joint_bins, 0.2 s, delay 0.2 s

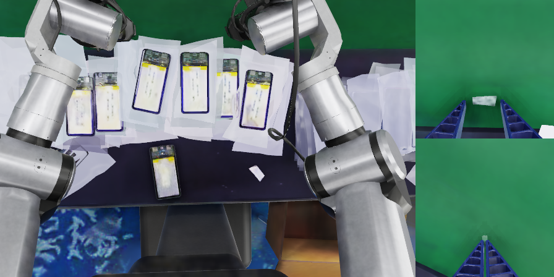R joints -51 -21 29 -53 -38 64 -93, 514 -146 21, 33 17 -93, 45 -89 0, 5. L joints -54 17 -24 -43 29 71 66, 488 170 5, 19 1 -98, 4 -100 0, 44. Camera 290 -15 839, -8 -5 -100, -2 -100 5

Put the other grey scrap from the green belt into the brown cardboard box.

128 128 128 128 128 128 128 0 128 128 128 127 128 128 128 107
